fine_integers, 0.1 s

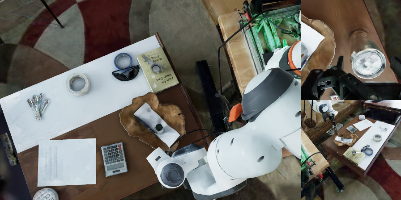R 499 263 146, 0 0 -100, 29 96 0, 80. Camera 548 186 1271, -4 -20 -98, -98 21 0
49925,26327,14601,4583,31069,0,7985

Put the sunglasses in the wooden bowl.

49780,26217,14717,4463,31134,-101,8012
